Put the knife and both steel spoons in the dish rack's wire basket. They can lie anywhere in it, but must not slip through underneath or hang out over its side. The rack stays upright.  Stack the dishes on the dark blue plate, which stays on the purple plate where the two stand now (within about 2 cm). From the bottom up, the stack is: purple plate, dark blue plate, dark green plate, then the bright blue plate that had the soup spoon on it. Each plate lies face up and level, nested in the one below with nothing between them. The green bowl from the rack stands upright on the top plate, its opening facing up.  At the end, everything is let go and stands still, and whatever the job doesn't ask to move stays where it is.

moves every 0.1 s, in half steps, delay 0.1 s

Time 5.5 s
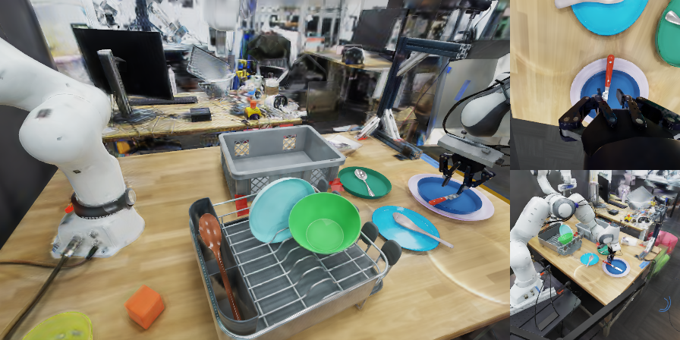C534 R662620403500600501451500587040e654482310

hold
hold
hold
hold
hold
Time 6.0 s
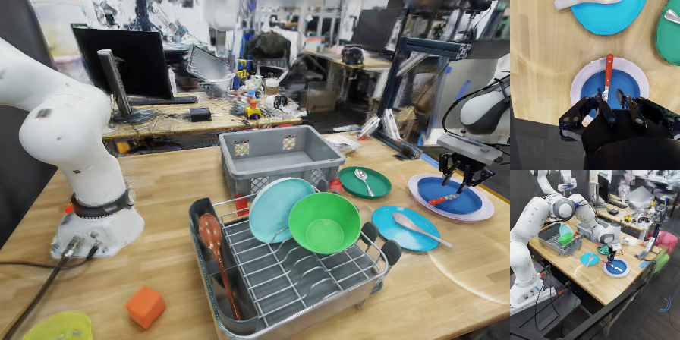C534 R662620403500600500451500587040e653483311

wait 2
R492518498
R485532495
R481544495500502500500
R483538499
R489536505
R495530510506500499500
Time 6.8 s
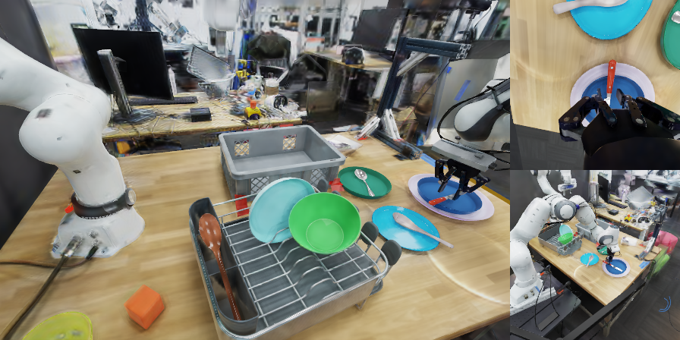C534 R660626401500600497452503588040e652486312

R498526513507500500500
R498524513507500500500
R497524514507500500500
R496518512507500500500
R496518512507500500500
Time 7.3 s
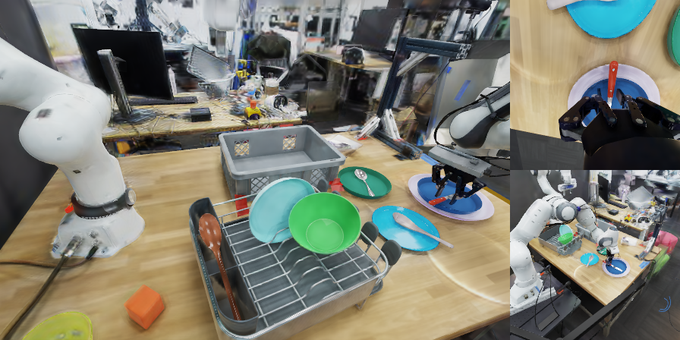C534 R660630401500600497452503588040e652488314

R496518512507500500500
R496516512507500500500
R496512512507500500500
R496508512505500501500
R496504512
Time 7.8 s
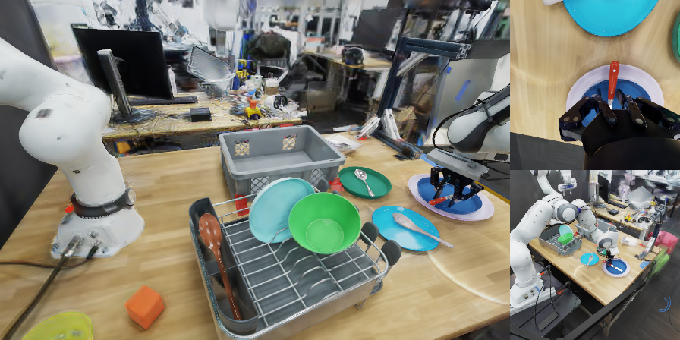C534 R660632401500600497452502588040e652490314

R497502511
R496502509
R498502504
R498502501503500501460
R502500499500500500460
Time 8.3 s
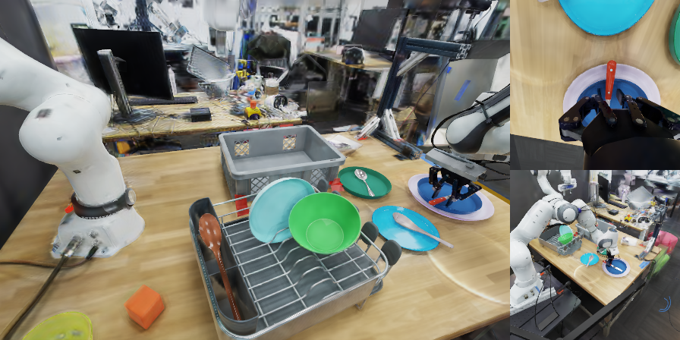C534 R659633403500600500452500588032e652490315

R502500496500500500463
R502498496500500500473
R501498497500500500482
R500498496500500500487
R500498496500500500487
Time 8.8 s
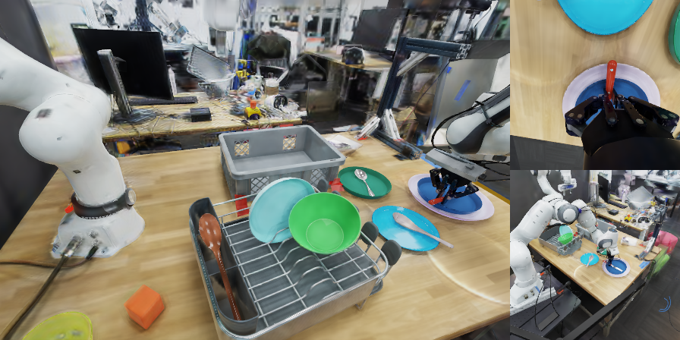C534 R659633403500600500452500588014e652490315

R500498496500500500487
R500498496
R500498496
R500498496
R500498496
R500498496
R500498496
R500498496
R500498496
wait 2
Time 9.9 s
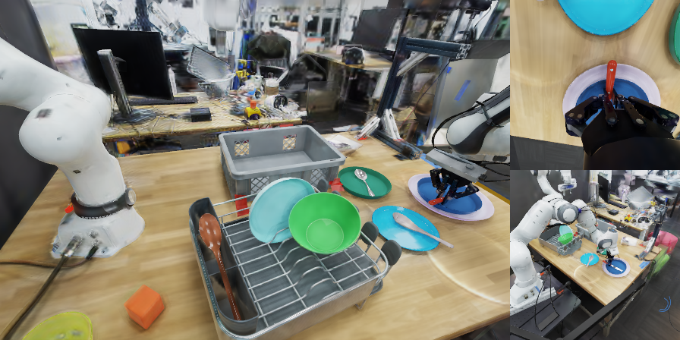C534 R659633402500600500452500588014e652489314

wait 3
R501466502
R500434500
R481406484500494500490
R461388463499486503490
R442404439499480503490
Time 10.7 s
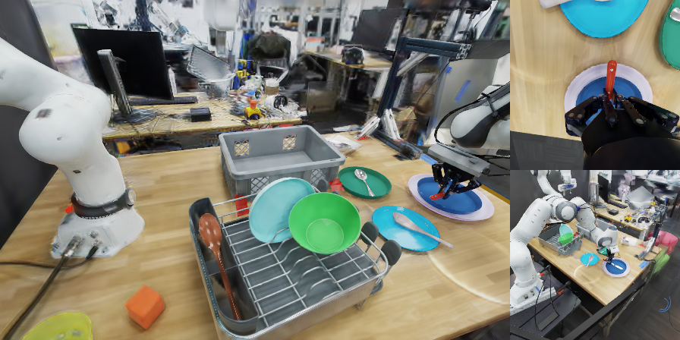C534 R656622402499600503451497587014e651483310

R431428425499476503490
R433450421499474503490
R435464425501474502490
R438468430504474502490
R441470438505474501490
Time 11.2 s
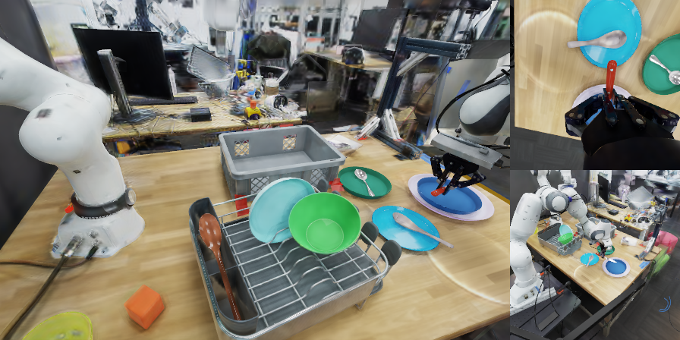C534 R642614389495600502440496580014e649471300

R440468440505474501490
R440464440505472501490
R442464444507474503490
R441464445507474503490
R440464443507474503490
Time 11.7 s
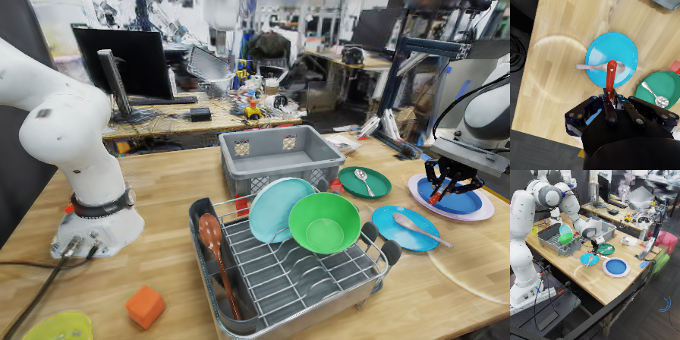C534 R630610378493600503431493572014e647465293

R442464447507474503490
R439464446508474505490
R436464445508474505490
R438464449508476505490
R435464448508476505490
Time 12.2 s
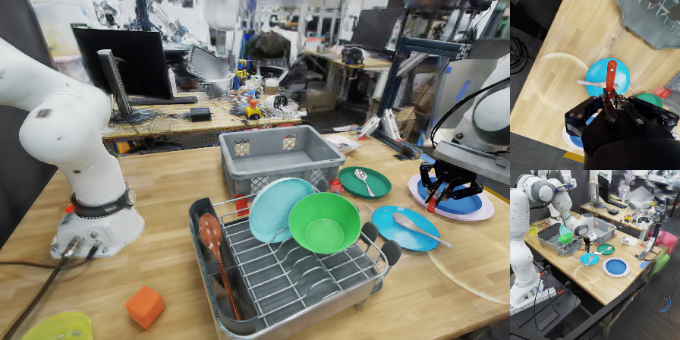C534 R618605367490599504421490561014e646459285

R433462447509476506490
R434464449509478506490
R434464449507478507490
R432462450506476506490
R434464453506478506490
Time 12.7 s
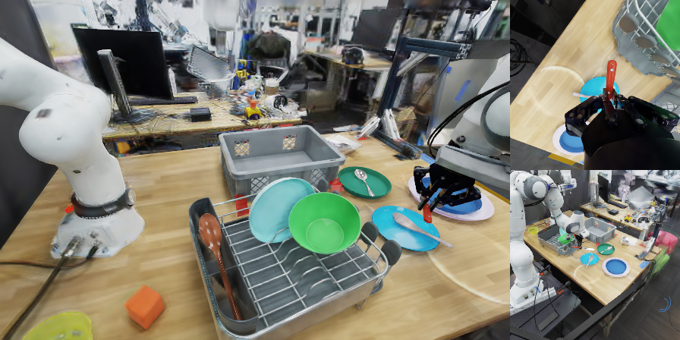C534 R605601355487599504414486549014e644455277

R431462453509478506490
R429462452509476506490
R431464453507476507490
R427464453507476507490
R425464457507476507490
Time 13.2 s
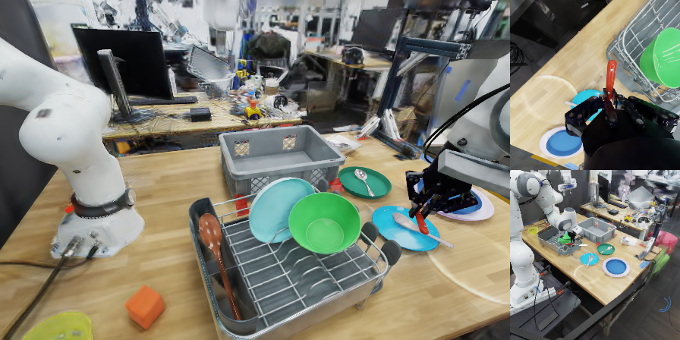C534 R592596344483598505409483537014e643452269

R425464461507478507490
R420466462507478507490
R415466465507476507490
R416468467507476507490
R412468471507476507490
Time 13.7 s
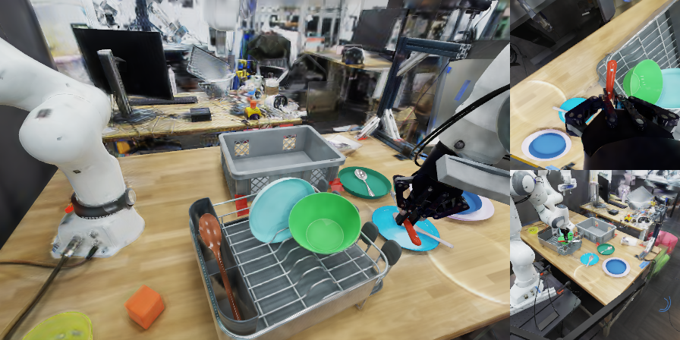C534 R577591334480598505405479522014e641450263

R407468475508476509490
R406468480506478510490
R399470484506476510490
R394470487505476509490
R394472492505476509490
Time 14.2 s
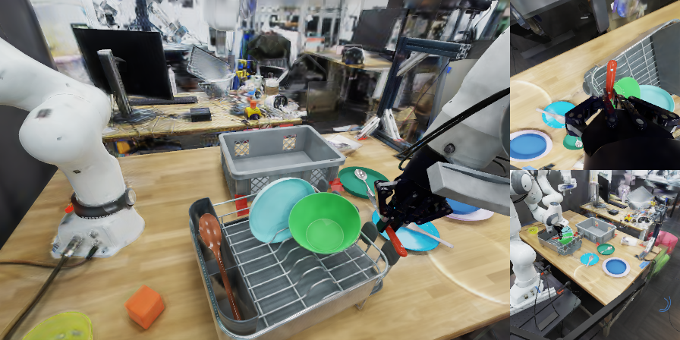C534 R564587327477597505403476510014e639450261

R391476494504476510490
R389482498502476508490
R388486500502476508490
R384490503501474506490
R382490502501476506490
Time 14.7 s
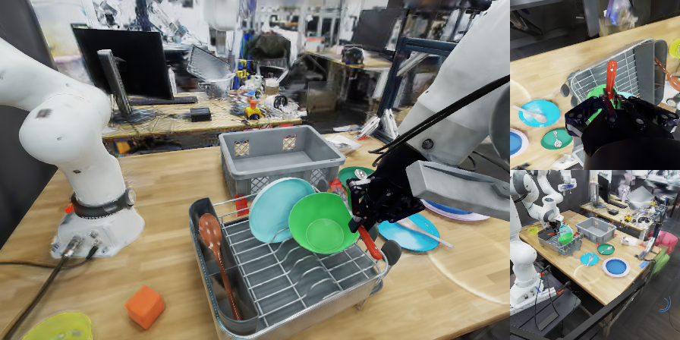C534 R548583323472596505404472496014e636451262

R383492501501476506490
R382492499500478507490
R381492497499478505490
R384492498499478505490
R384504498500474504490
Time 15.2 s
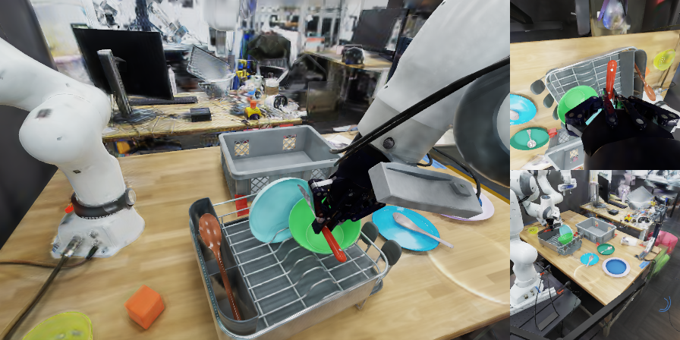C534 R529580320468594504407469480014e630455267

R387516499500472504490
R394526499500472504490
R416526504499478503490
R436536511499480503490
R451540516499482503490
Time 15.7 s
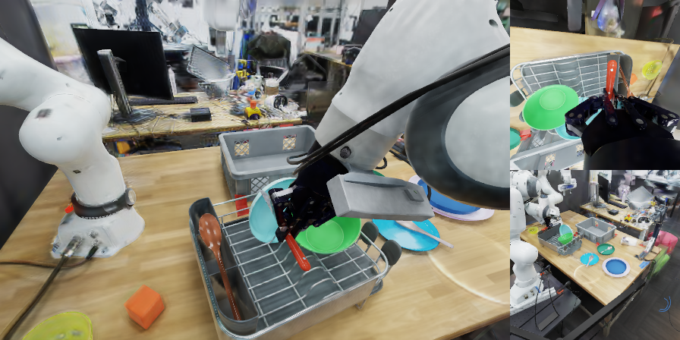C534 R517583317466594501411468469014e625459272

R458542516502482503490
R461540517502484503490
R461534517503486505490
R463528516501488506490
R463524516501490506490
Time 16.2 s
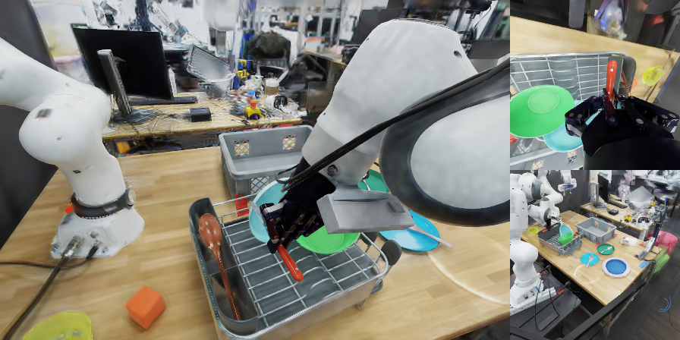C534 R515589317465594498413467462014e622462277

R465522516503490505490
R467522518503490505490
R468520517503492505490
R468516517502494503490
R471512518502494503490
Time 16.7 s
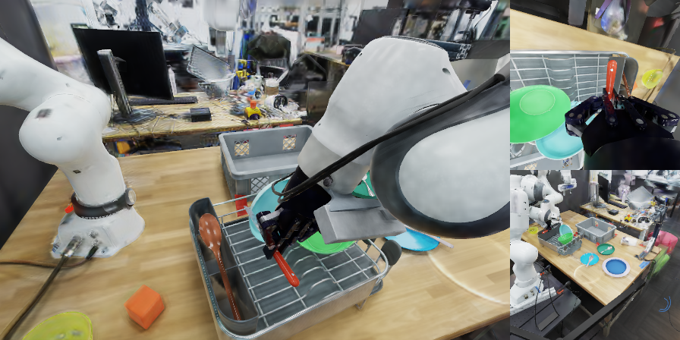C534 R513592316465594498415467459014e621464279

R471508518502496503490
R473506517
R475506517
R475506517
R479506515
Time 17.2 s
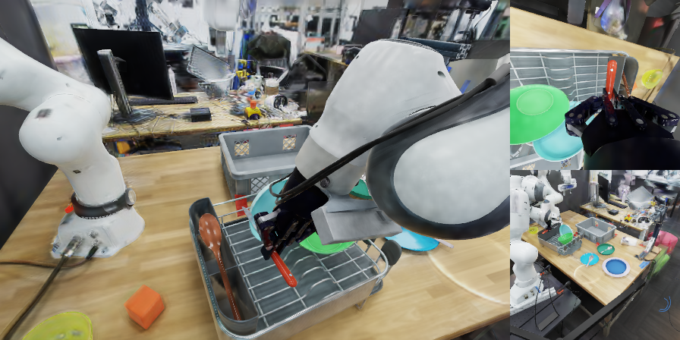C534 R511592317464593498416466458014e620466280

R485508514
R492506510
R498502504
hold
R503496498
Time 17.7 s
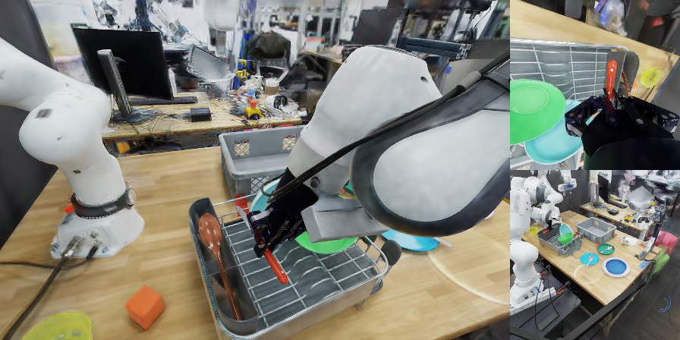C534 R509594319463593498416466457014e618468282

R503496498
R504496500
R504496500
R504496500
R504496500
R504496500
R504496500
R503522498
R502550496
R501576495
R498596492
R493580493
R491576496
